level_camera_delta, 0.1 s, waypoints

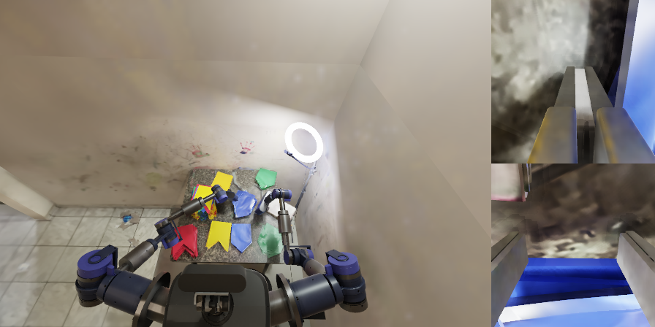R 112 1328 658, -28 95 15, -46 1 -89, 51. L -80 1329 726, 27 93 26, 94 -20 -27, 0. Camera 1356, 1 78 63, 100 -2 0

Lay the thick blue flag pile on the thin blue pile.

R498500501500500500499 L502499499500500500500
